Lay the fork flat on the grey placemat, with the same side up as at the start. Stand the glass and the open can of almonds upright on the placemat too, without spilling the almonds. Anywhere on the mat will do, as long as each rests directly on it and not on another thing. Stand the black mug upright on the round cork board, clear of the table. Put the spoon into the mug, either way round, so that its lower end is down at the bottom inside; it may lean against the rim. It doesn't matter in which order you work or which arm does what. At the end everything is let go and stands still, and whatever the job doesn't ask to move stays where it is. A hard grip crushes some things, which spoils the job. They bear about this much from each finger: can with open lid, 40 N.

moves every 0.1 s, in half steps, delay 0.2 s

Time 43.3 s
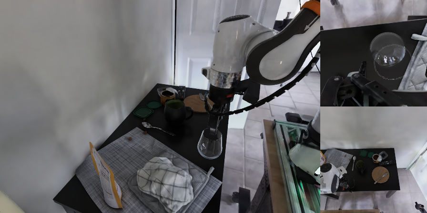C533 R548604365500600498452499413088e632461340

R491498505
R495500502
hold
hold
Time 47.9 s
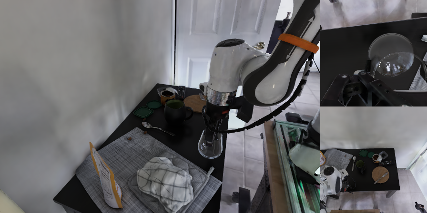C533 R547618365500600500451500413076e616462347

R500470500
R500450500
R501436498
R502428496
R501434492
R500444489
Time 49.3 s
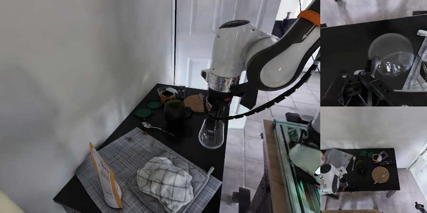C533 R547607366500600502450501413076e629461341

R494494498
R496496500
hold
hold
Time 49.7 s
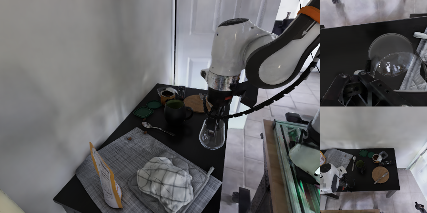C533 R547606365500600500451500413076e630461341

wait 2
R469504507500506500490
R438506514500510500490
R390508522500520500490
R353516531501526498490
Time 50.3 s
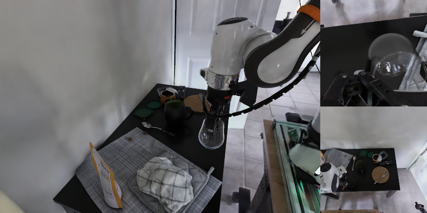C533 R544604366499600500451500413076e627461342

R329526538500530496490
R317534540500532496490
R311542539498534495490
R311544539498534495490
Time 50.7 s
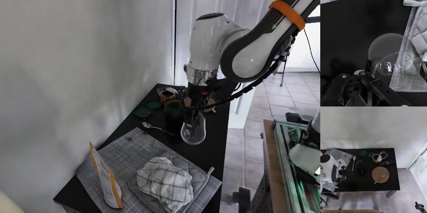C533 R524602370497600501441499420076e614463348

R314548538498536495490
R317550540500536496490
R343558535500530496490
R367566530502524494490
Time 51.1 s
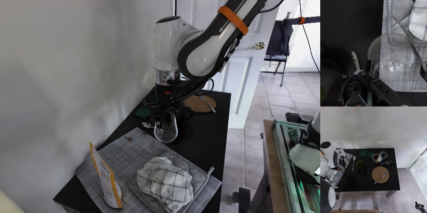C533 R499605375498600499429498430076e595470357

R411570518502516494490
R446568510502510494490
R472560506503506497490
R487550505503506497490
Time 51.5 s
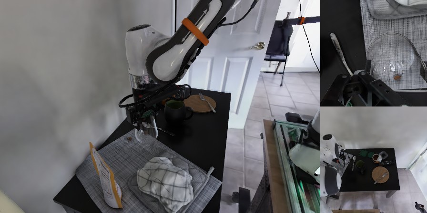C533 R483611378499600498423498436076e582478362

R491538505504504500490
R491530505504504500490
R490524504504504502490
R490522504504504502490
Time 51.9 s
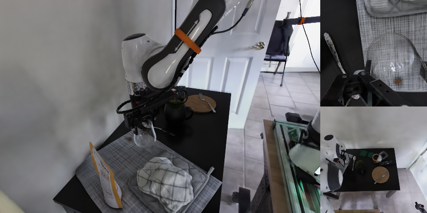C533 R483616378501600498423499436076e578481363

R490520503504504502490
R492520503504504502490
R492520503504504502490
R492520503504504502490
R492518503
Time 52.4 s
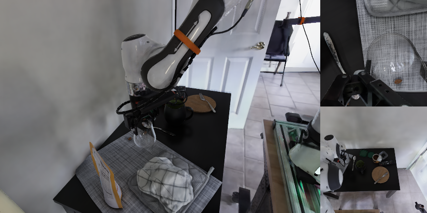C533 R483616378501600498423500436076e578482364

R491514501
R494508500
R496506500
R498506499
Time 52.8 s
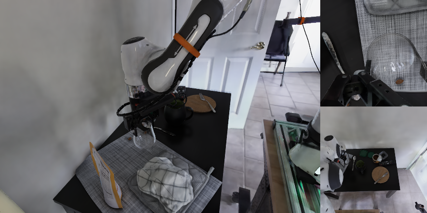C533 R482618378501600500422500437076e577482364

R500506500
R500506500
R500506500
R500504500500500500514
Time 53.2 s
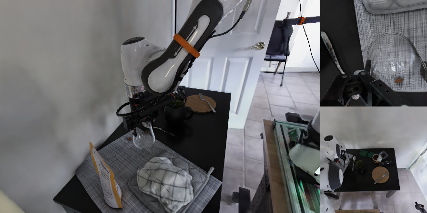C533 R482618378500600500422500437076e577483364

R502504501500500500512
R500504500500500500512
R503502499500500500507
R503472499
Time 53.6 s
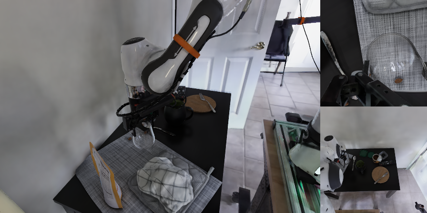C533 R482619378500600500422500437088e576483364

R502444501
R520402515501506498500
R543366528501510498500
R592374561500516496500
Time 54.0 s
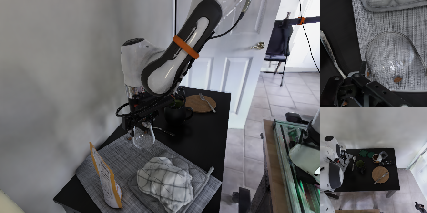C533 R480616379498600500422499438088e578481364

R633396587497520497500
R669440606495522496500
R685474612493518495500
R686494611493516495500
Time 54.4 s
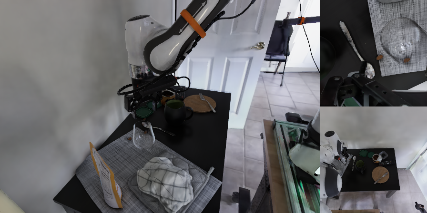C533 R489602392498600503416500446088e587475363

R677502605494514500500
R668504601495514502500
R663504599497514503500
R661502598496514505500
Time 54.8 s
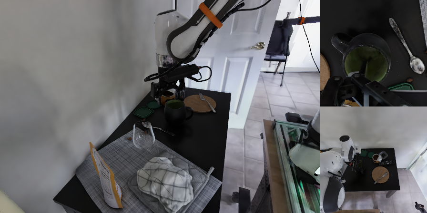C533 R514604413502600502411502455088e597470365

R656502598496514505500
R654502600496514505500
R651504601496514505500
R647510599496514505500
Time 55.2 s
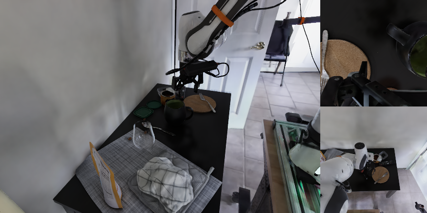C533 R537606431502600502407503464088e604468368

R642516597496514505500
R617524578498510506500
R591534563498508506500
R555540533496502505500
